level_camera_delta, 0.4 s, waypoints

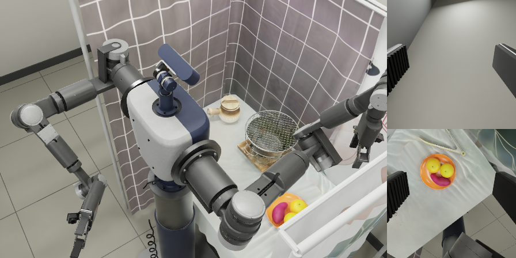R 524 1025 751, 2 100 0, -16 0 -99, 74. L -323 1022 446, 2 -43 -90, -27 87 -42, 74. Camera 1582, 0 76 65, 100 0 0

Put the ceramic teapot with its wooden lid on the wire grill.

R500500500500500500500 L409635566515529496500
